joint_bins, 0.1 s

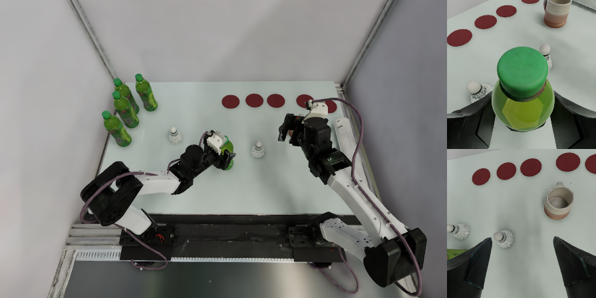R joints 21 56 46 -14 16 18, 321 -219 227, 92 6 -39, -1 -98 -18, 86. L joints -44 87 28 47 0 1, 301 17 128, 71 -68 -19, -69 -72 -1, 66. Camera -178 4 939, 51 3 -86, 1 -100 -2

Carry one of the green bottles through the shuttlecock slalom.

128 128 128 128 128 128 255 128 128 128 128 128 128 72
